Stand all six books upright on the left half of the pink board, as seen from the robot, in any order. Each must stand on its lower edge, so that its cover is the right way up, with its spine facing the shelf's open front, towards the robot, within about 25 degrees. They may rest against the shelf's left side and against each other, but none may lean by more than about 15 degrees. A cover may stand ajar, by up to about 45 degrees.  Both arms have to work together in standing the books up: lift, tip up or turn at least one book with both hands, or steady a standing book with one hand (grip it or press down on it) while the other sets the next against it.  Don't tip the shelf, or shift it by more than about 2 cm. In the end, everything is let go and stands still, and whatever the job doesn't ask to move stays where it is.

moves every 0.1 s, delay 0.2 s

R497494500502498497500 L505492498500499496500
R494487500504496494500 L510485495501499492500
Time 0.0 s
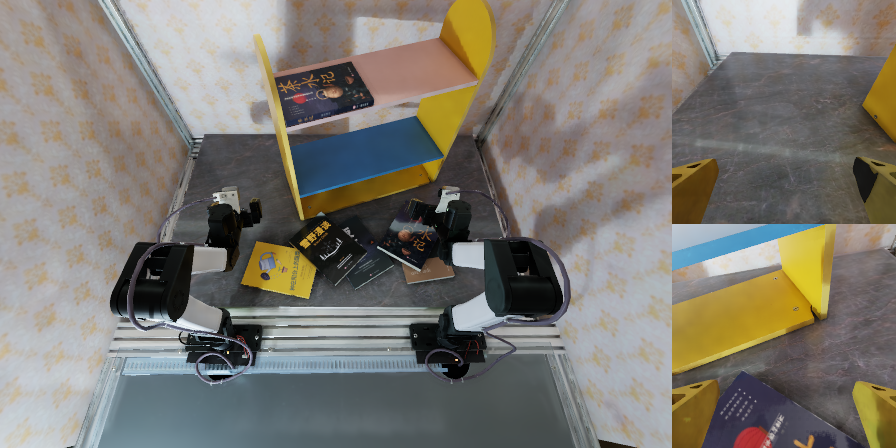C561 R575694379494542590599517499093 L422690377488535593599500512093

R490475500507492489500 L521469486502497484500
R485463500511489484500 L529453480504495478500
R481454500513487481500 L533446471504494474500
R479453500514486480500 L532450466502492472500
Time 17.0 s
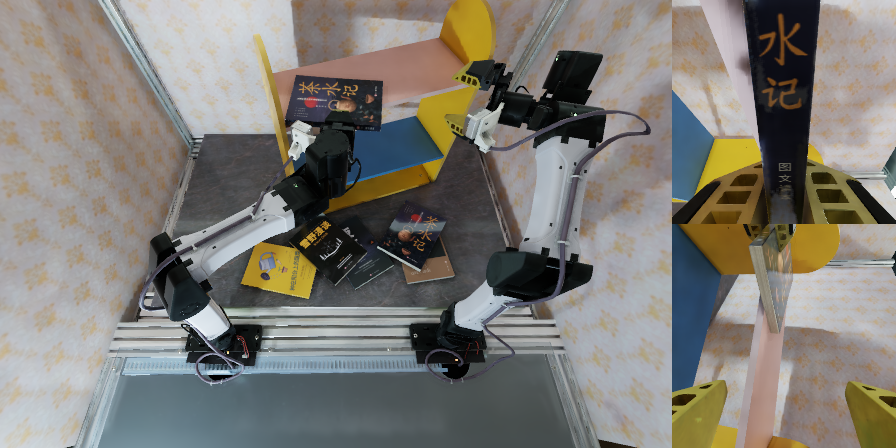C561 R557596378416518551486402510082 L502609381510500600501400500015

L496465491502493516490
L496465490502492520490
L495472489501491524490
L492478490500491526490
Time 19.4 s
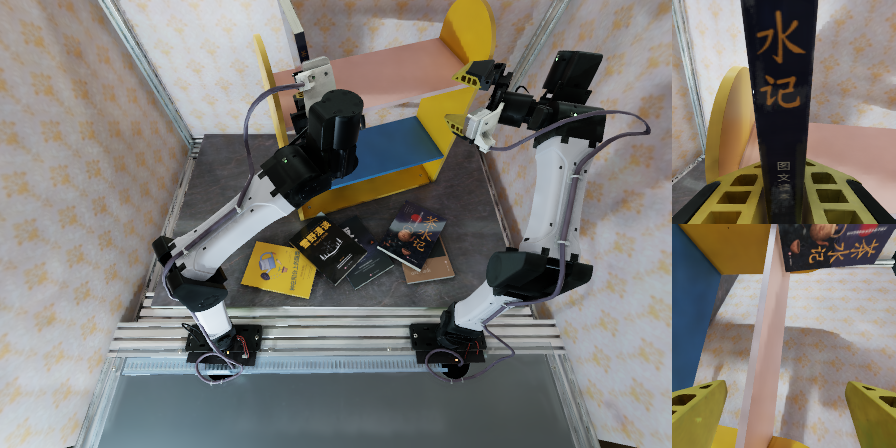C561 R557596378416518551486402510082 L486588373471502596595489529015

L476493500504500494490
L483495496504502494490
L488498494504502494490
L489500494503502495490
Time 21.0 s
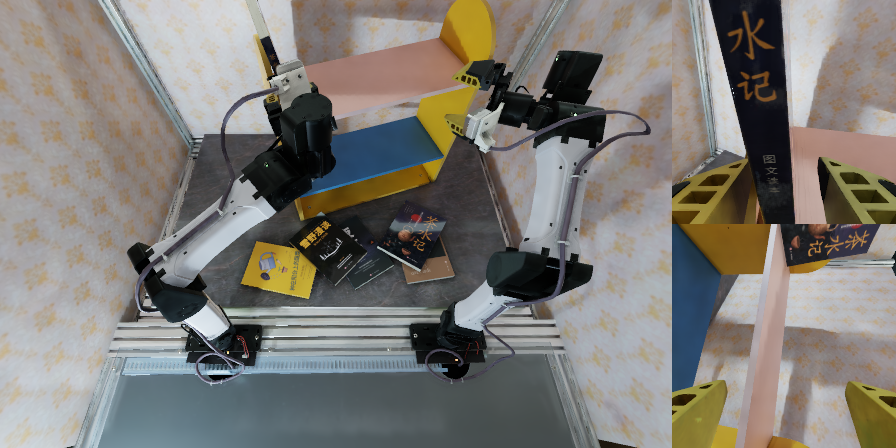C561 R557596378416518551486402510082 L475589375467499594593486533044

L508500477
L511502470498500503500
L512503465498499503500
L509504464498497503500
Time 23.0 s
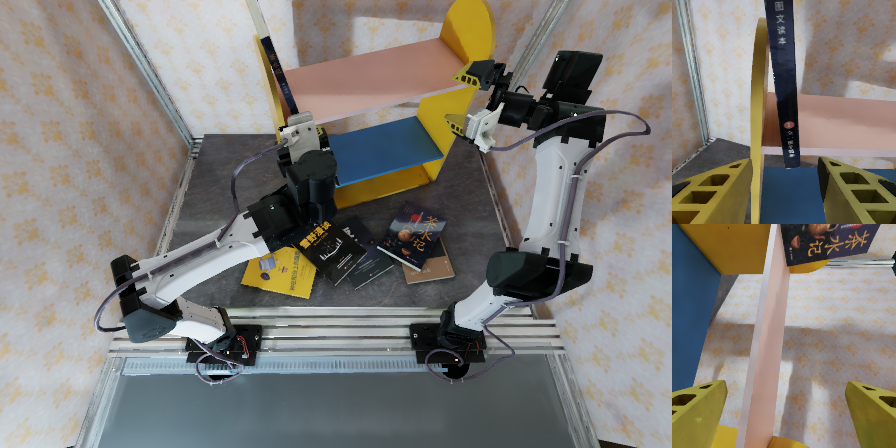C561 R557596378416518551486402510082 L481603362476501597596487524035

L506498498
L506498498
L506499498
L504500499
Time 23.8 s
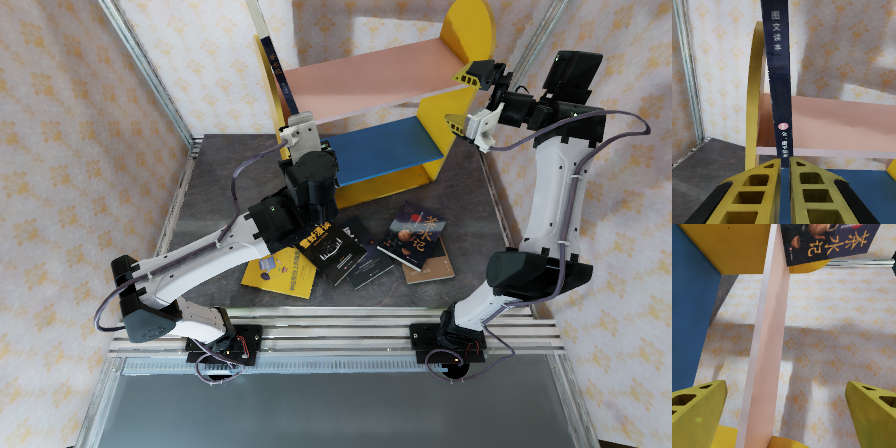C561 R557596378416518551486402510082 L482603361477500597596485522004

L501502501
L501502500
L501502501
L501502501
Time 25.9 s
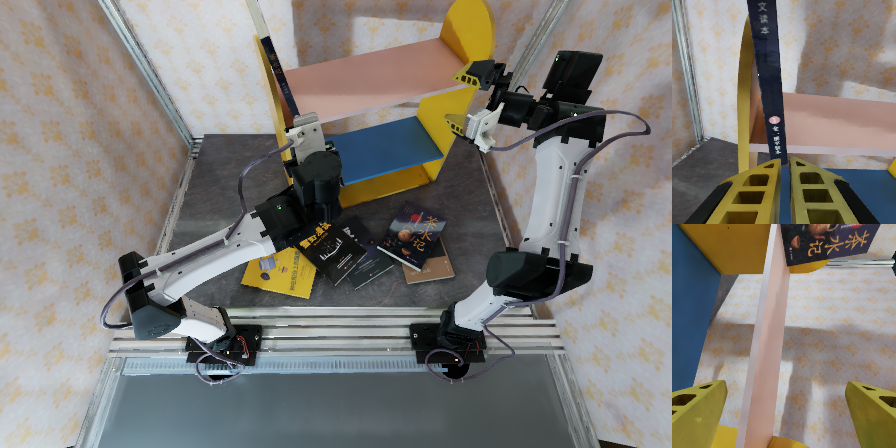C561 R557596378416518551486402510082 L484605364476500597596486524004

L488486516503493494500
L489484513504494494500
L489485513503494494500
L488487514503494495500
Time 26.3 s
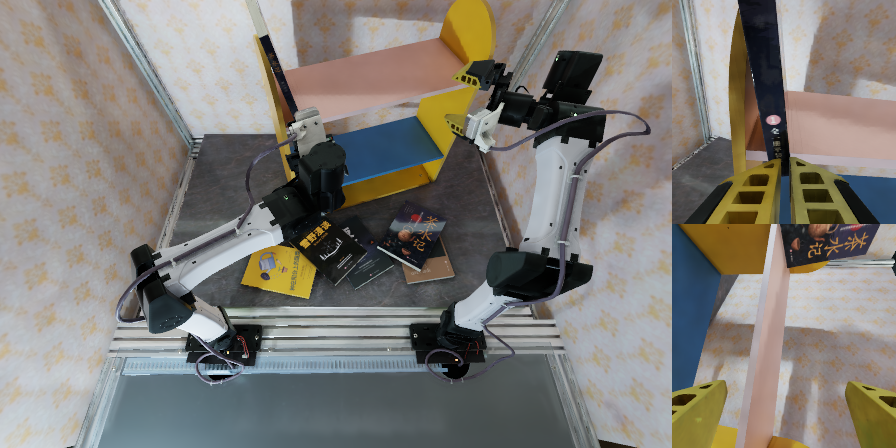C561 R557596378416518551486402510082 L482607369471501596595487529004

L489487511503495495500
L489489509502495496500
L490488509503495496500
L489489511502495496500
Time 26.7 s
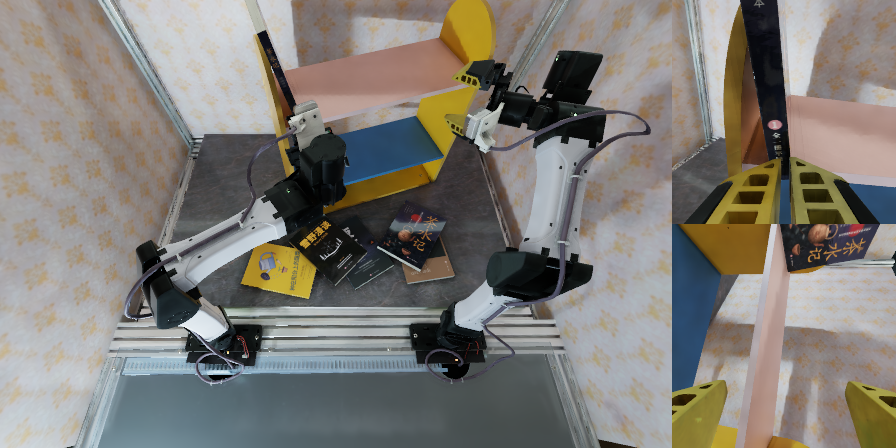C561 R557596378416518551486402510082 L481607372468500595594485532004

L488489511502495496500
L488489511502495496500
L490490508502496497500
L491491505502497497500
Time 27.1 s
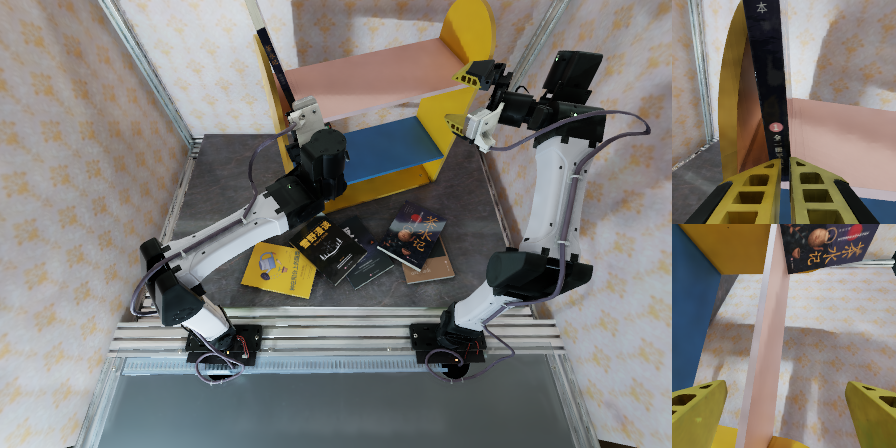C561 R557596378416518551486402510082 L480606375465500594593484534004

L492491503502497497500
L493491503502497497500
L493492503502497497500
L493491503502497497500
L493492503502497497500
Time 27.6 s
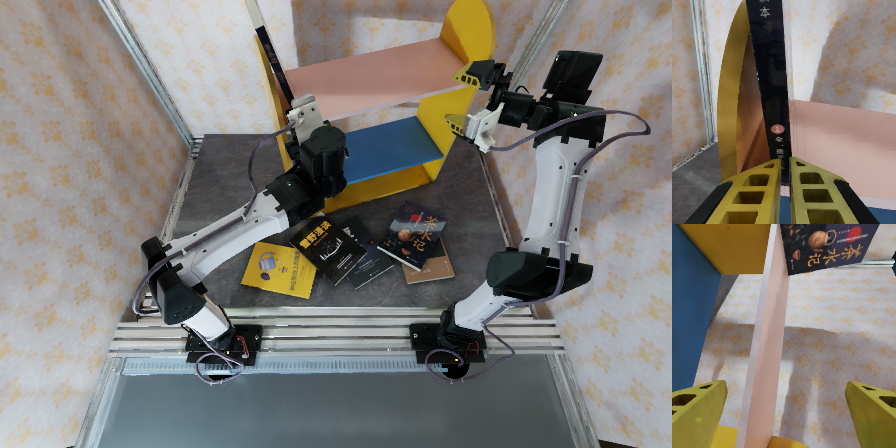C561 R557596378416518551486402510082 L480606376465500594592484535004

L494493501501498498500
L496496500
L498499499
hold
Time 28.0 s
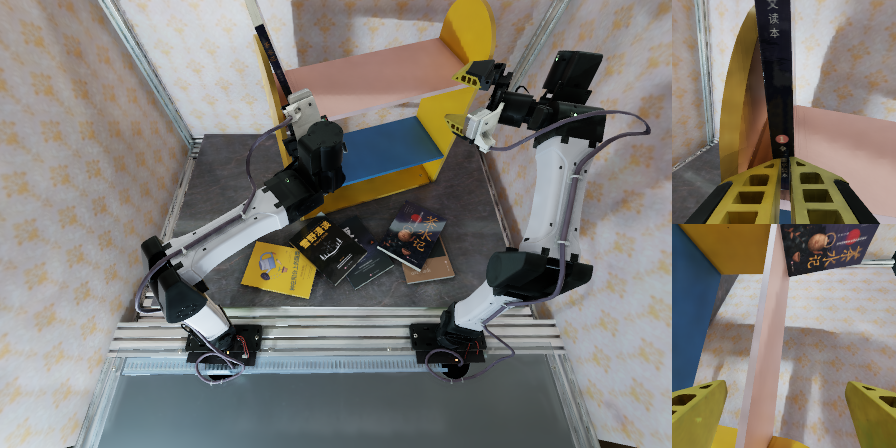C561 R557596378416518551486402510082 L478604377463499593591481536004

hold
hold
hold
hold
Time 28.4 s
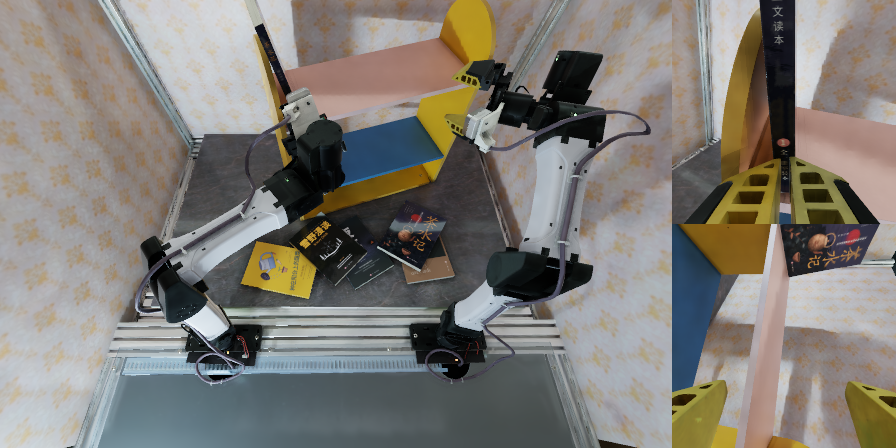C561 R557596378416518551486402510082 L478603377463499593591480536004

hold
hold
hold
hold
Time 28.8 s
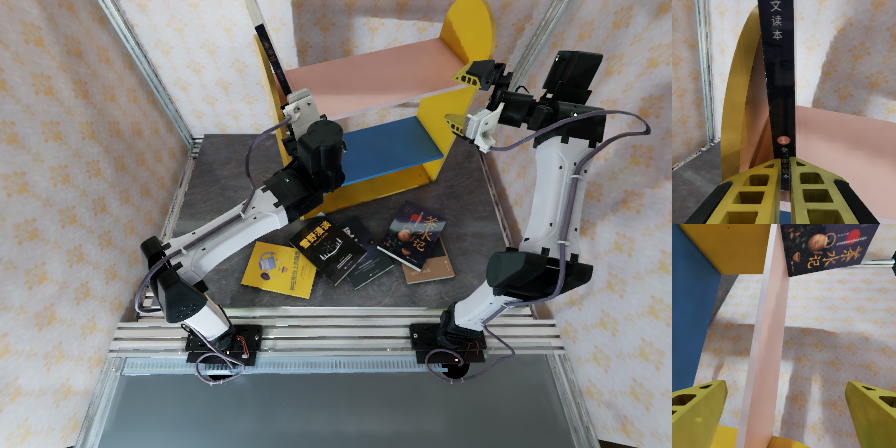C561 R557596378416518551486402510082 L478604377463500593591481536004

hold
R496509498497501500493 L502499494
R492518497493502500493 L504499488
R485529495489503500487 L506500484499500498505
R481533495487503500490 L506501480498500496505
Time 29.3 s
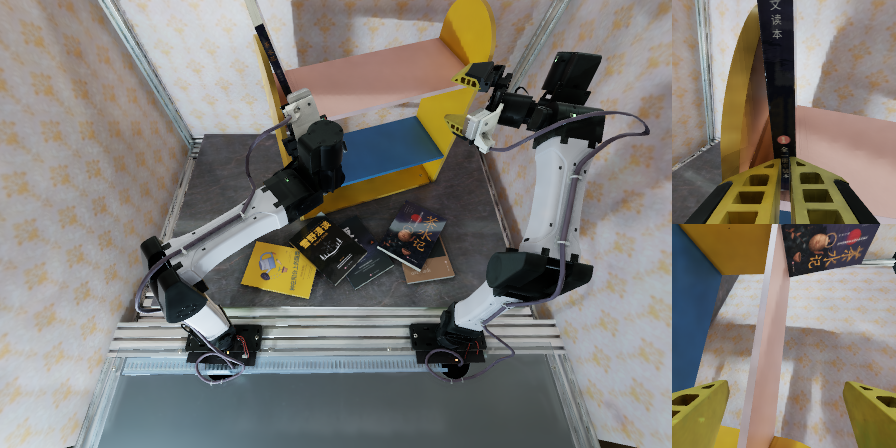C561 R557598378416518551486402512077 L478604377463500593591482536004

R477536494486503500494 L505500477497501494500
R484524497491503500500 L501496482498500494500
R486525498491504499490 L499499483498500494500
R484527498490504499490 L498503482497499494500
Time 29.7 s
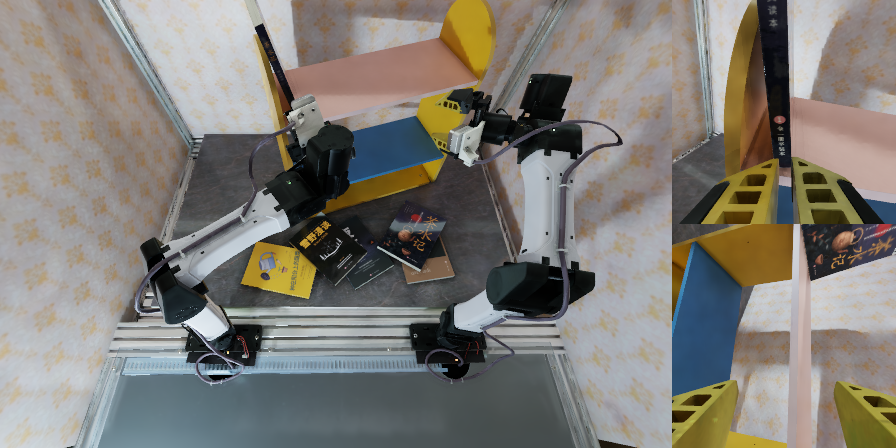C561 R552609375417525550487405527066 L481605373464503593591480535007

R479534496487503499495 L501505480496500494500
R483525498491503500500 L501503483497500495500
R484526498491503499491 L501509484496499496506
R483529498490504499491 L503516484495499497506
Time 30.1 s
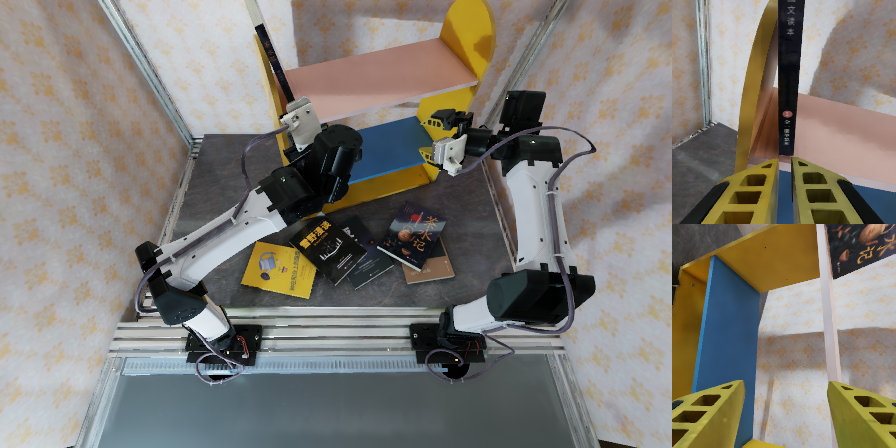C561 R547619374418532548488409540056 L481604369466508594590473535007

R478534495488503499494 L505517482494500496500
R483525497491503500500 L505516485495500498500
R485525498491503499490 L503520483494501497505
R484527498491503499491 L504525481493501495505
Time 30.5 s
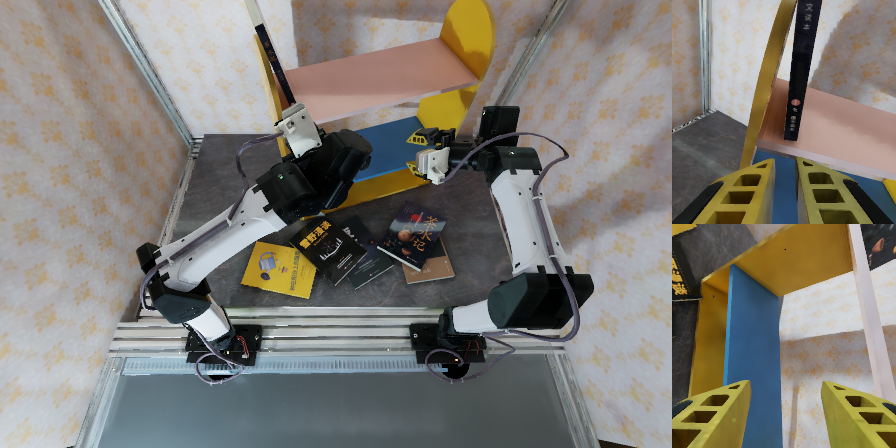C561 R541630372419538545488415551047 L481605364467514594588468535012

R479533495489502499495 L506528477492503492500
R483526496492502499500 L506523481493502494500
R483526497491502499491 L504529480492502493505
R483527498491503499491 L502533478492502491505
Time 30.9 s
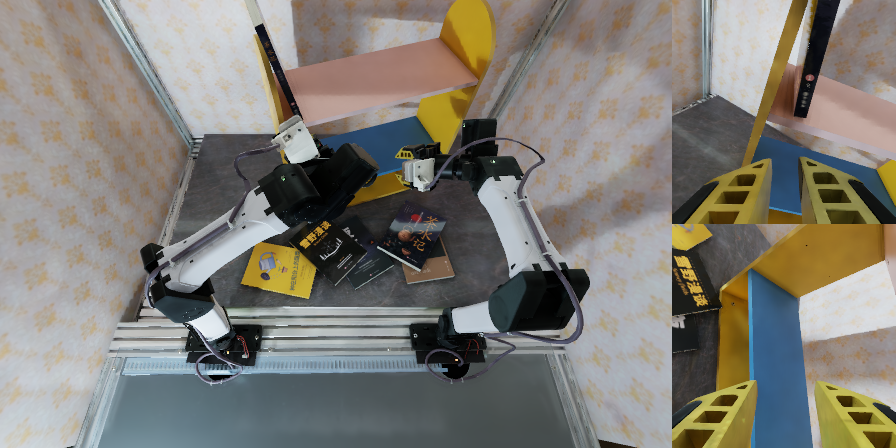C561 R536641370420544541488422562038 L481610359470521593586464536017

R478534496488502499495 L503540474491503489500
R483527497491502499500 L501534477492503493500
R483528499490502499490 L496530476492503490505
R482534500489502499490 L492528475493503488505
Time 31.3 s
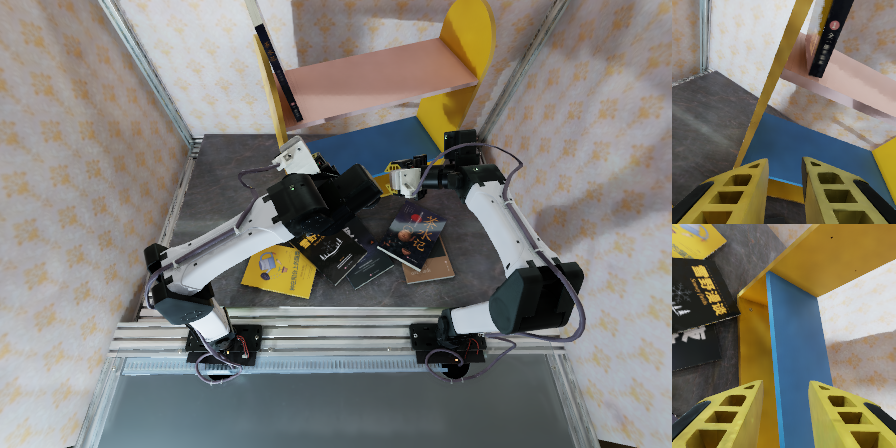C561 R531650368421550536488430570030 L484620354474530592583459537022

R478543498485501499494 L491534472492503487500
R483538499487501499500 L495524478494502489500
R483538500487502498490 L498527481495502488505
R482539499486501498490 L499532481494503487505
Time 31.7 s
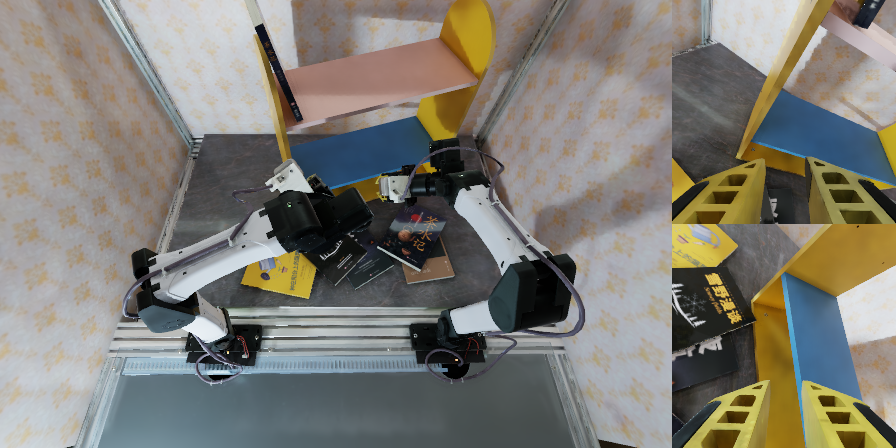C561 R526659366422554531488438578020 L481630347479540589580455539026

R478545497484500498494 L497540477493504486500
R478549495481500497490 L500538478493504483505
R480548495481501497490 L502538479494503481505
R481544495482500497500 L503539481494503481500
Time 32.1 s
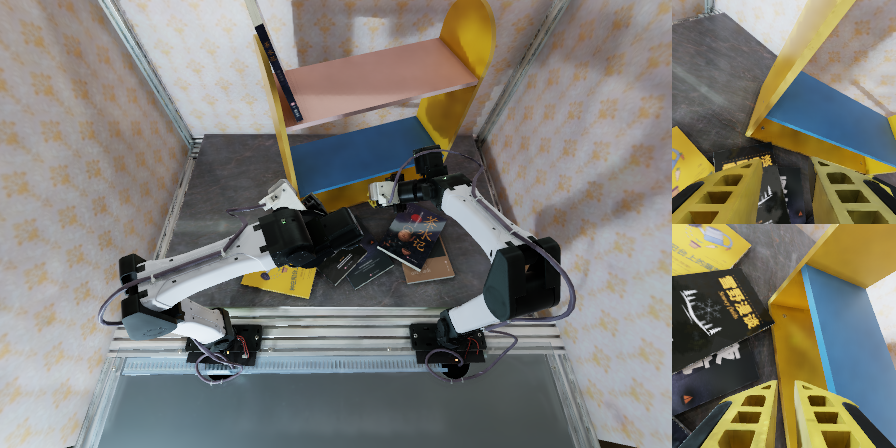C561 R522669365423559523488450586005 L479641342484549586577452542032

R483542495482500497500 L504541481494503481505
R484541494481499497500 L505541482493504480505
R484537494481499497500 L505540483493504480500
R487524496486499498500 L507526488496503484500
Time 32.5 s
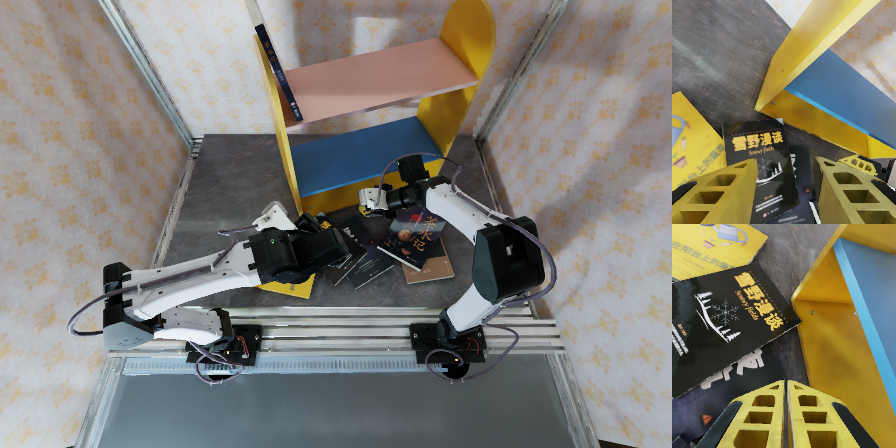C561 R517682363424564512487467593000 L477655336493558581571446545039

R488518496486498499500 L508526489496503484505
R489517494484498499500 L508530488495504483505
R488522492481497498500 L504540485493505482500
R489522488480496499500 L505541485492505480500
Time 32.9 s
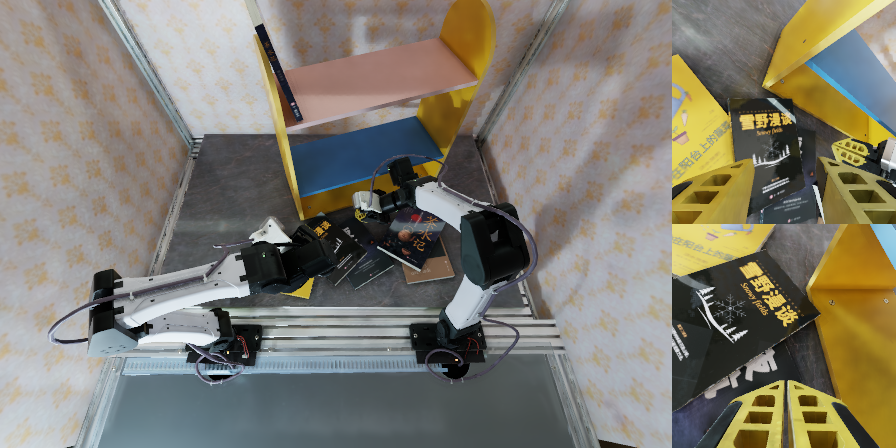C561 R515690364426567505487478597000 L476666332502564577565440548043

R491517486481496499500 L507539488492504478500
R492511487483496500500 L509535490492504479500
R493506488487497501500 L510529493493504479500
R493504488490497501500 L512522495494504480500
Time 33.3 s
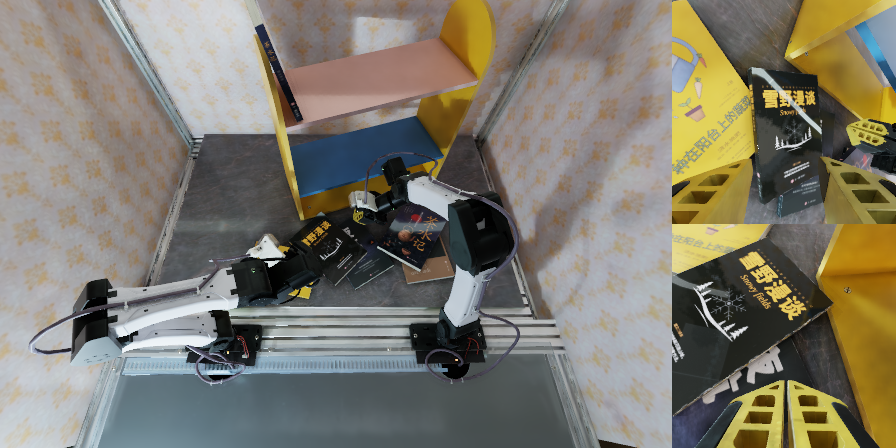C561 R514696364428569496486491599000 L474681327513570570558437552044

R494504487492497501500 L512517496496504482500
R494503489492497502500 L512512497497503484500
R493503490493497502500 L511509498498503486500
R493503490493497502500 L510506499498503488500
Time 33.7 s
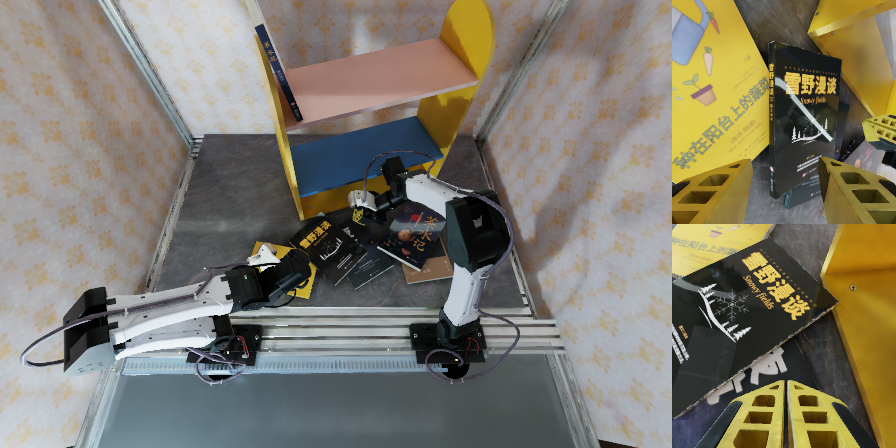C561 R513696364428569493485495599000 L473690325524573564551435556044

R494503491495497501500 L508505499499503489500
R496502493496498501500 L508505499499503490500
R498500497 L507506499499503490500
L507507500499503490500
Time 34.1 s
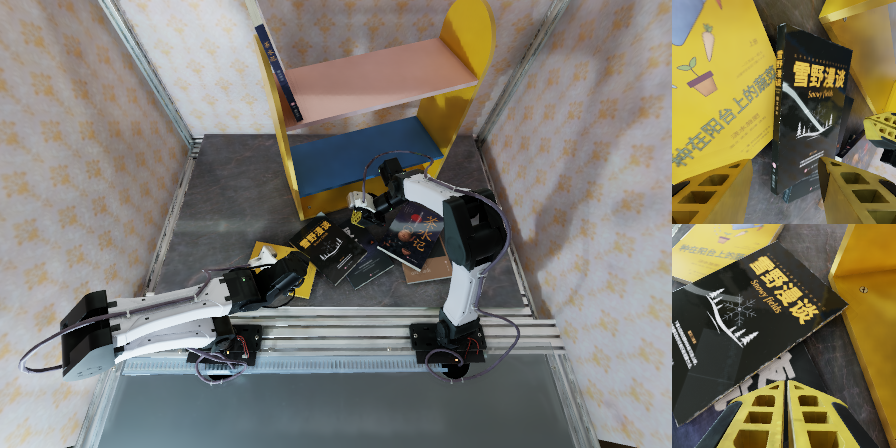C561 R512697362428568488484500599000 L474693324530574561546433559044

L506504500499503491500
L507500500501503493500
L508497500502503494500
L507497500502503495500
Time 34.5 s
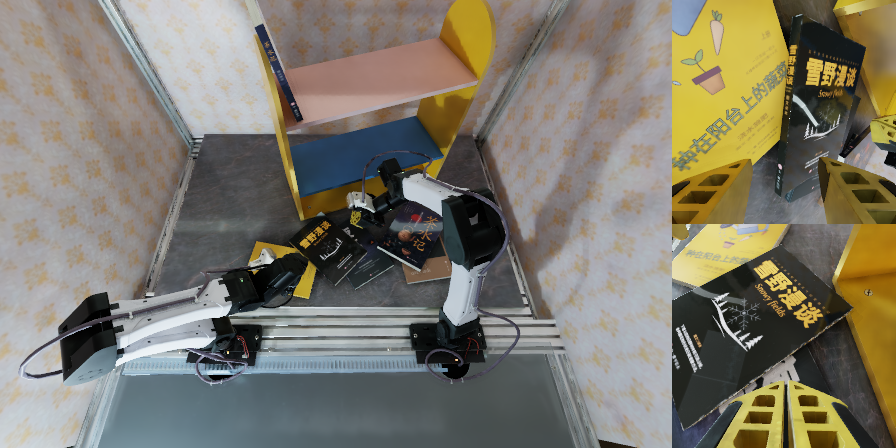C561 R512697361427567486483502599000 L474696324533574558543433561044

L505498499502502496500
L504498500502502496500
L504498500502502497500
L504498500502502498500
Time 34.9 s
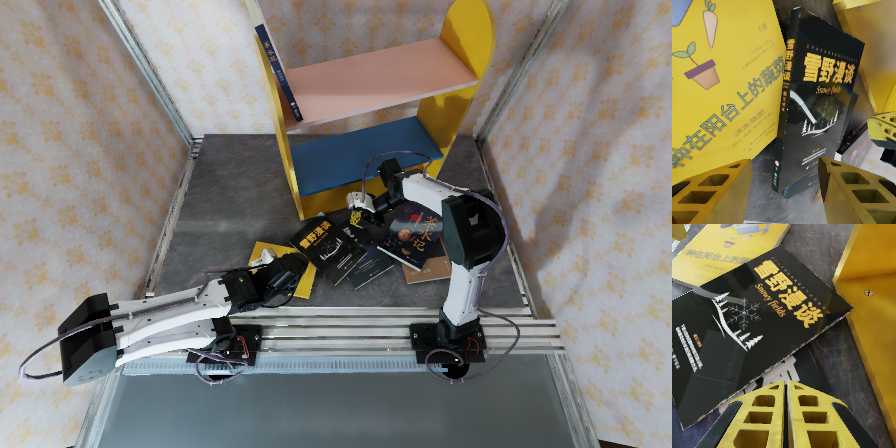C561 R512697361427567486483502599000 L475696324536574558542432561044

L502498500
hold
hold
hold
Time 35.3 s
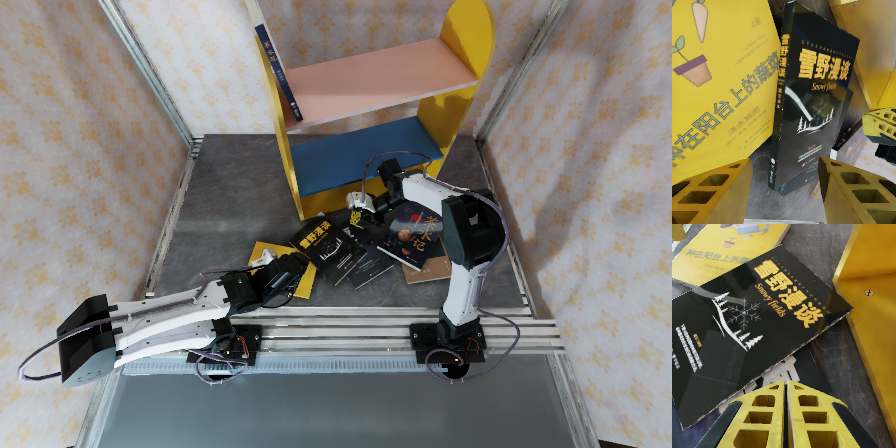C561 R512697361427567486483502599000 L476695324538572558540430559044

hold
hold
R499514501 L503515504500500500480
R498527502 L506529509500499500480
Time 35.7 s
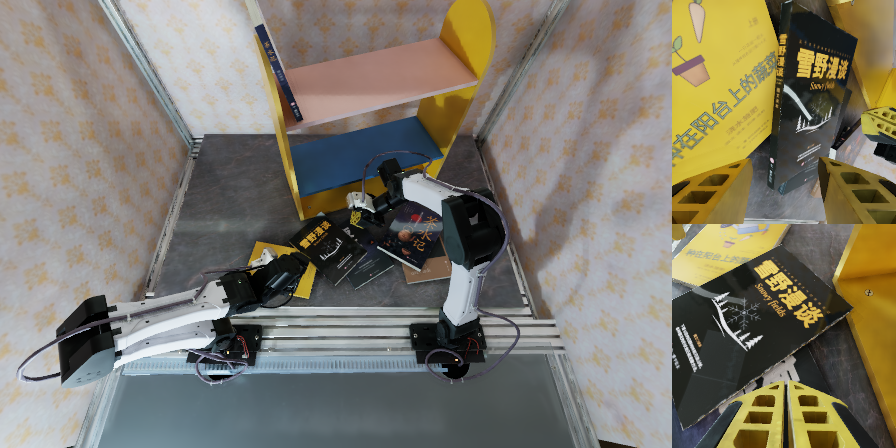C561 R512697361427567486483502599000 L476695324538571559541430559044

R498531502 L507532510499500501489
R498531500 L507527509500500499482
R498527500 L508518508502500496483
R498522500503500501500 L508514506503500495486
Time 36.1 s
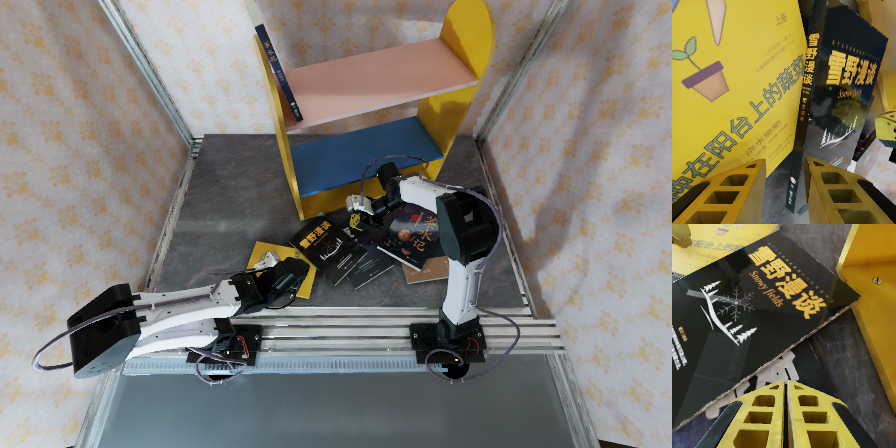C561 R511703361428568485483503598000 L476704325536574557543433560020

R498519500 L505515504502500497495
R498517499 L504511503502499497500
R499517498 L501511502
R500519496 L497514499
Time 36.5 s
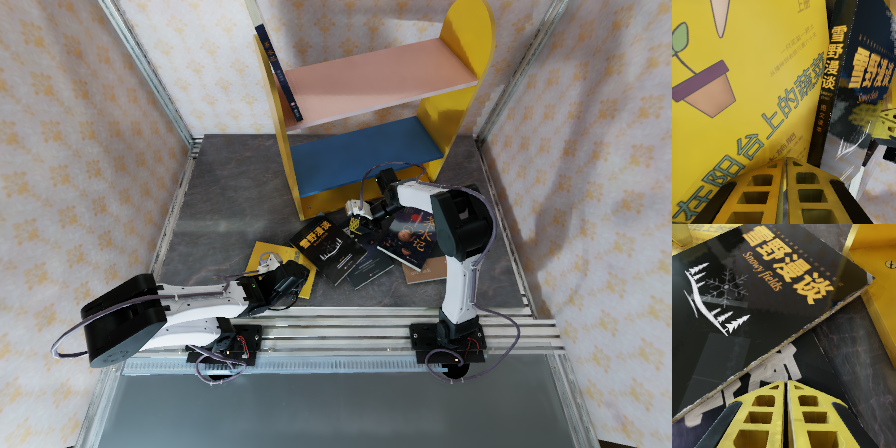C561 R511708362427567486483502599000 L477709326538572558541430559000

R501521495 L494516497498499502500
R501523494499500497500 L492518495497499504500
R502524494499500496500 L490521494496499505500
R502525492499500495500 L490522494496500506500
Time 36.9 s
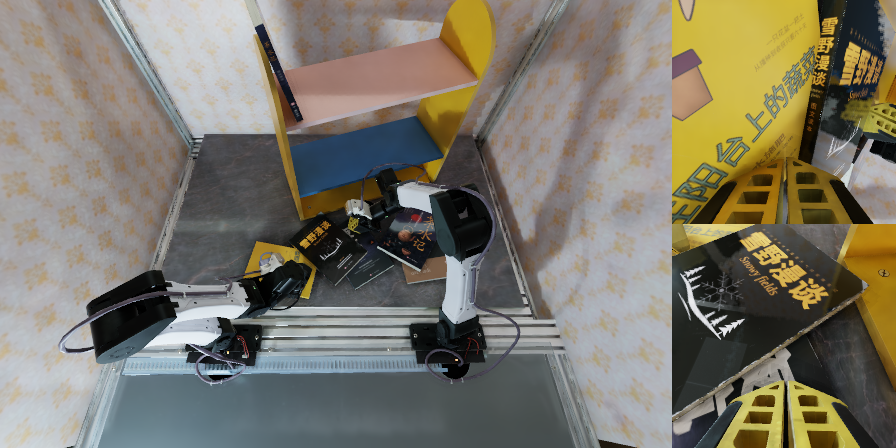C561 R510708363425565487482499598000 L479709327542567561537426556000

R503526491498500494500 L489523494495499507500
R502526490498501494500 L490524494494500508500
R501526488498501494500 L491525494493500508500
R500525487498501493500 L492524495493500509500
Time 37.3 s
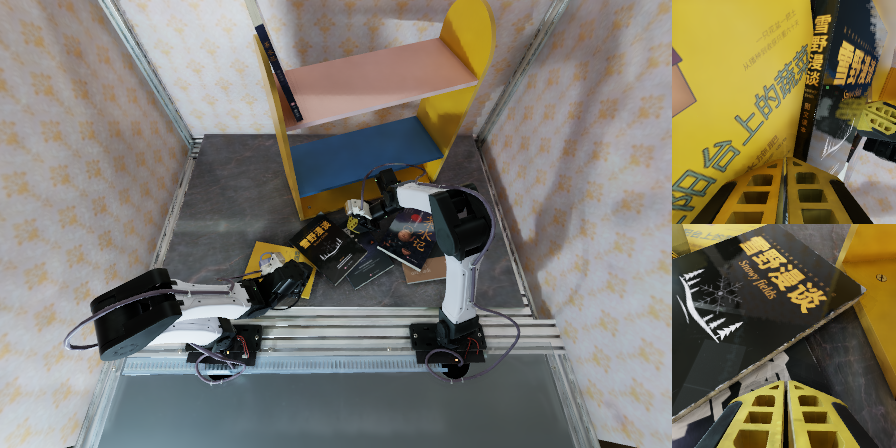C561 R509708363424563487482498598000 L480709328543565563535424554000

R500525485498501492500 L493522497493500509500
R499522470492499490500 L498513502492500509500
R498519459488497488500 L503507505491500509500
R500519456486497487500 L502507503491500510500
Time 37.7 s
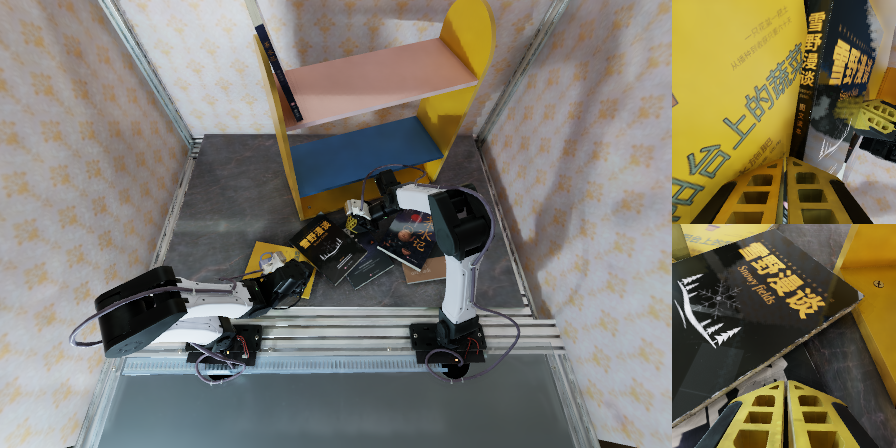C561 R508708363422561488482497598000 L481708329544564563535423553000

R502518456485497488500 L505500504494501505500
R504517456484497490500 L508493506498500501500
R503517453483496491500 L511489509500500498500
R502516451482496491500 L513485511502500496500
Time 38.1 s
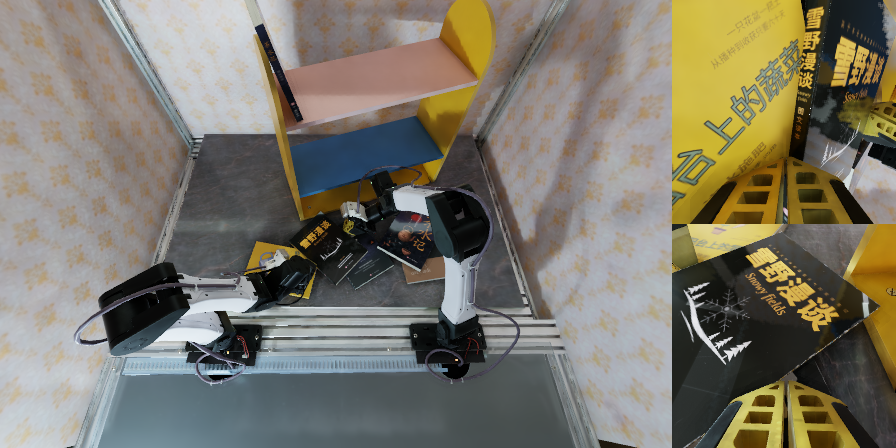C561 R506708361423562486480498598000 L482709330541569560539428557000

R501515449482496491500 L515483512503500494500
R501515448481495492500 L517480513504499494500
R500515446480495492500 L518478514505499493500
R499515445480494492500 L519476515505499492500
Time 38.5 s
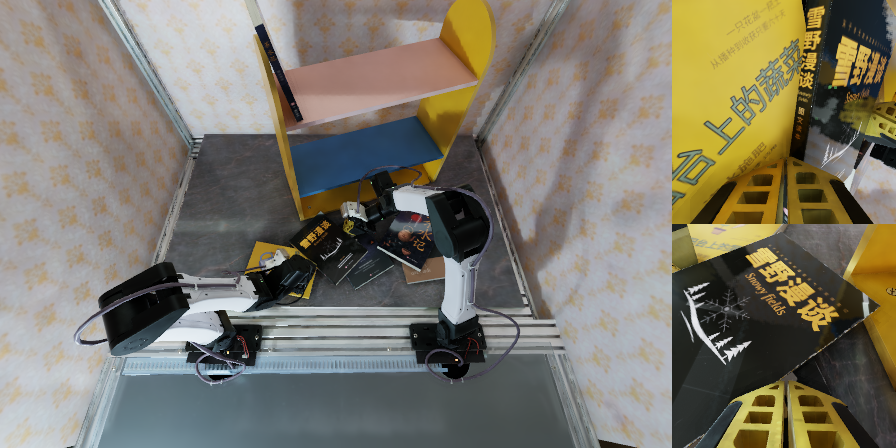C561 R506708361423562486481498598000 L482709330540570559540428558000

R499514443479494493500 L521473517506499491500
R498514442479494493500 L522472517506499490500
R499514442479494493500 L522472517506499490500
R499514442479494493500 L522472517506499490500
R499514442479494493500 L522472517506499490500
R499514442479494493500 L522472517506499490500
R499514442479494493500 L522472517506499490500
R499514442479494493500 L522472517506499490500
R499514442479494493500 L522472517506499490500
R499514442479494493500 L522472517506499490500
R497512443480494493500 L524461517512499486500
R496511443480494494500 L526451517517498481500
R494510440479493495500 L525445515521498478514
R493509436478493495500 L522439514524497476507
R493509438478493495500 L519437517525495476515
R493509437478493496500 L517439519525494477510
R494509440479493496500 L516437523526493477521
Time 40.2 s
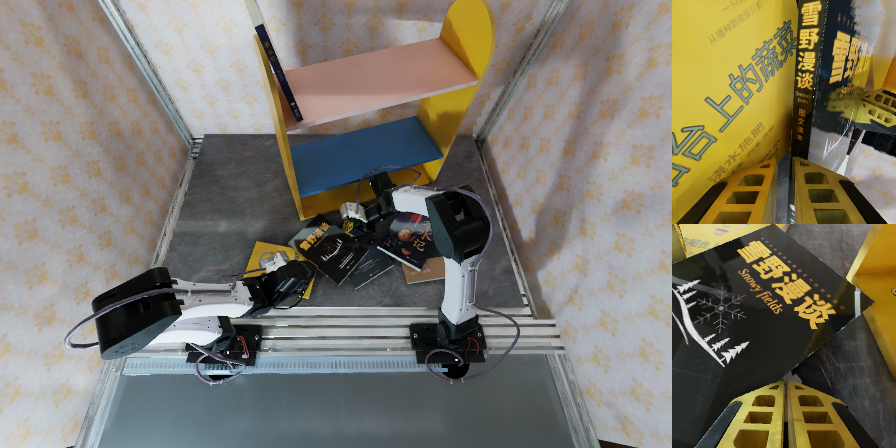C561 R505708359423562485480499598000 L482707327546565561538424552009

R494509440479493496500 L516437523526493477515
R495510442480493496500 L515437525525494480522
R495510444481493496500 L515439526523494482514
R496511446481493495500 L515439527522495483519
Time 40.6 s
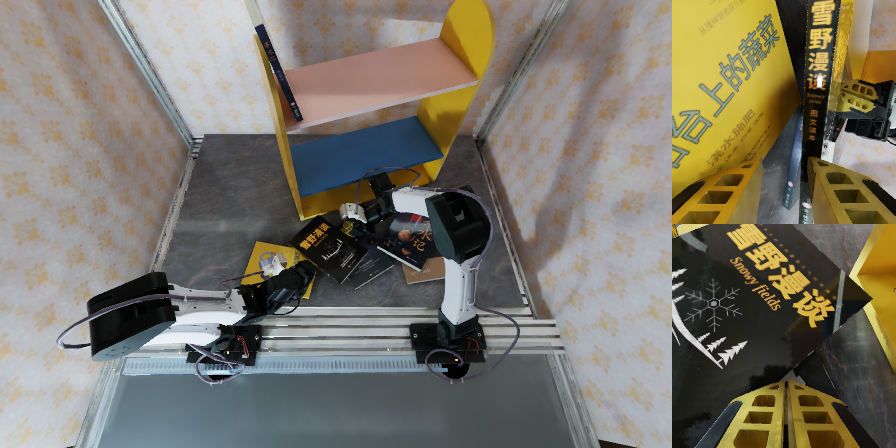C561 R505708359423563485481500598000 L483704326551554567535416542033

R496511447482493495500 L515441527521495484512
R497512450483494495500 L514446527518496487512
R499513454484495494500 L511457526514496493506
R502514460486496493500 L509468525511497499506
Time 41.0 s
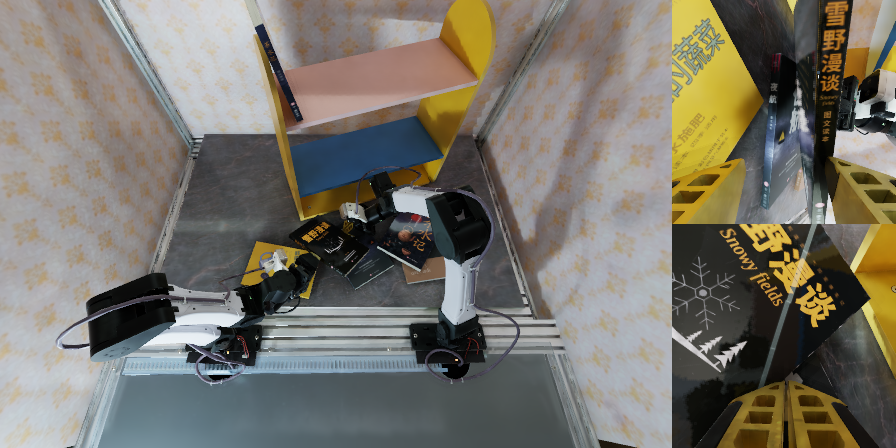C561 R505708359424563486481499598000 L485697329555541572529409530056

R504515465488497493500 L510474523509499501500
R506515470490498492500 L510483521505500505500
R510516479493500492500 L513488518502502507500
R511516483494501491500 L516491517500504507500
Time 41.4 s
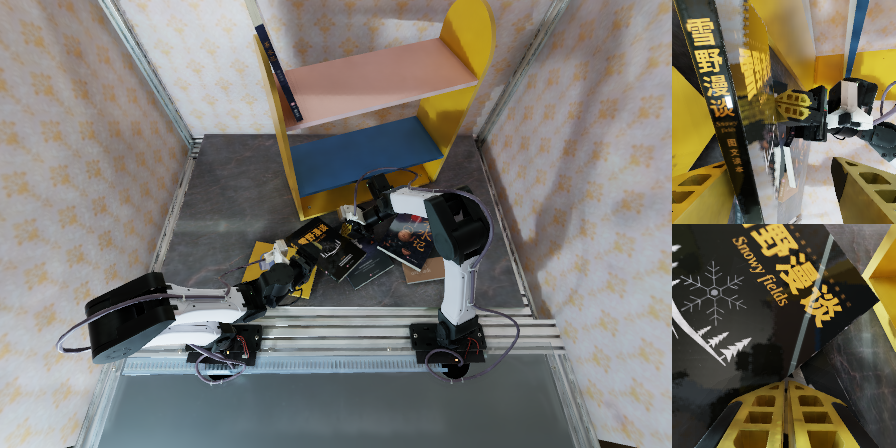C561 R504708357424563483479502598000 L486690334554535577529407522063

R512515486495501491500 L515496516499504508500
R512515487496501491500 L518486517501504503491
R512515488496501491500 L523472519504503498491
R512515488496502491500 L522466518505503495495
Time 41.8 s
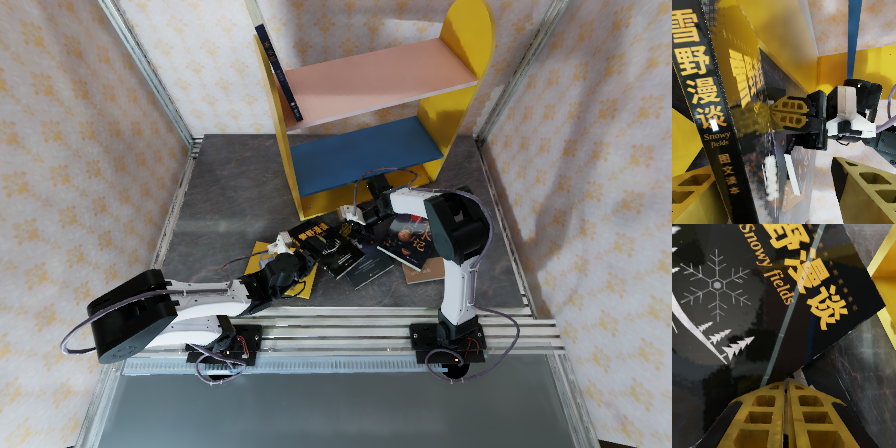C561 R504708357424562482479502598000 L488689338553539576536409521061

R512515489496502491500 L524458519507502492495
R513515490497502491500 L522456518507502491495
R513515490497502491500 L519462515506502492500
R513515492498502491500 L518470513503499493500
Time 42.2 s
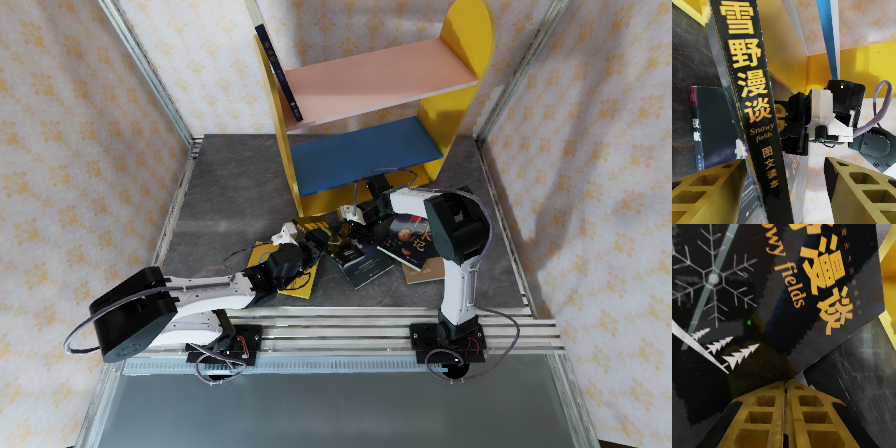C561 R504708357424562482479502598000 L492682342555534576533407517051

R514515493498502491500 L518478511501496494500
R514515493498502491500 L515490509497496499493
R513515493498502490500 L509502507492495503493
R513515492498502491500 L503512504489495507500
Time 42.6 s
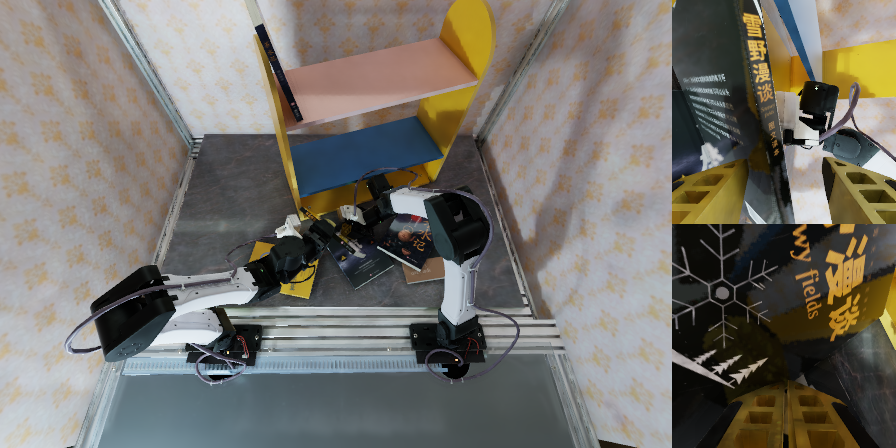C561 R504708357424562482479502598000 L496675345557529577529405514049

R513515492498502491500 L500519502487495510500
R513514492498502491500 L498523500486495511500
R512514492497502491500 L497525499486495512500
R511514492497502491500 L496525498486495512500
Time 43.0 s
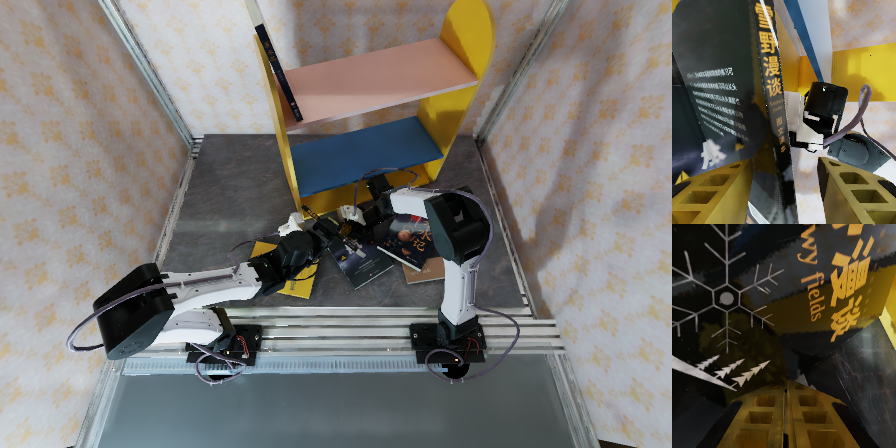C561 R504708356424563483479502598000 L497677346554537576533408522044

R511514492497502491500 L495523498487495512500
R511514492497502491500 L495520498487495511500
R512514493498502491500 L495518498487495511500
R512514493498502491500 L496516499487495511500
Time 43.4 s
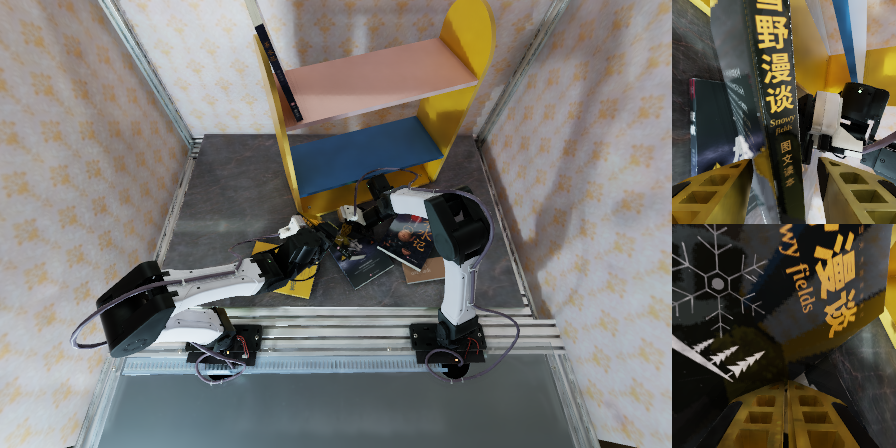C561 R504708356424563483479502598000 L495683345548551571542415533044

R512514493498502491500 L496515498486495511500
R515502502500503493500 L496514498487495509495
R519491511502503494500 L496514497488495507495
R518486513502503494500 L497511498490495504500
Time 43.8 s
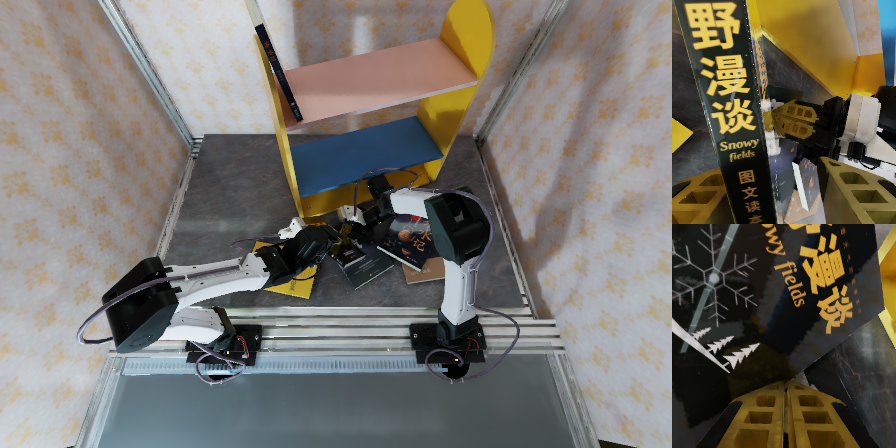C561 R504708356424563483479502598000 L494688343540564566549425543042

R522480520503503495500 L500506499493496502500
R522475524504502497500 L503501501496497501500
R518471525504501500500 L504498502497498500500
R514471521504500501500 L504497503
